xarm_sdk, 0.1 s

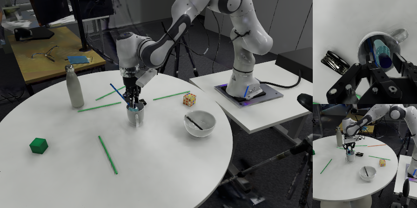R 665 0 120, -6 3 -100, 77 64 -3, 42. Camera 940 903 772, -33 -75 -57, -92 40 0
arm.set_servo_cartesian([664.8, 0.3, 119.6, -178.4, -3.3, 129.7])
arm.set_gripper_position(406)

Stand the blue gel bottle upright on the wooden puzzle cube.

arm.set_servo_cartesian([669.0, -0.4, 117.1, -178.1, -2.6, 129.3])
arm.set_gripper_position(18)
